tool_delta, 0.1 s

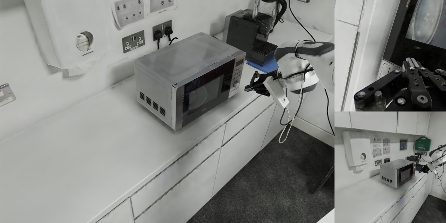R 351 701 948, -59 66 46, -62 -74 25, 0. Camera 862, 0 66 75, 100 0 0

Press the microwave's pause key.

R457499536484488517500
